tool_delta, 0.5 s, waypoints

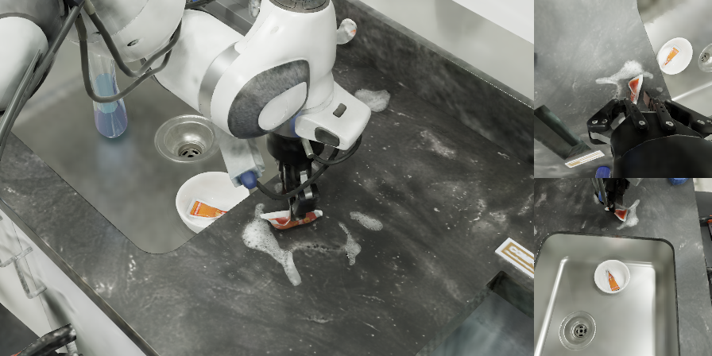R 36 879 729, 1 100 0, -26 0 97, 36. Camera 924, 0 75 66, 100 0 0

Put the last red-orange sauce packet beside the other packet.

R526555477500501521499
